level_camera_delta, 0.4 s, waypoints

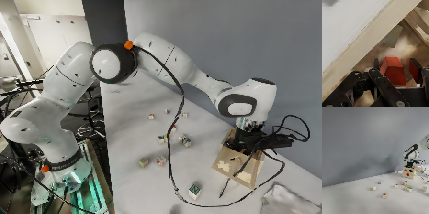R 321 465 405, 0 100 0, -100 0 -10, 49. Camera 513, -2 45 89, 100 4 0

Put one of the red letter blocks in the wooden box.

R491368510500500500501
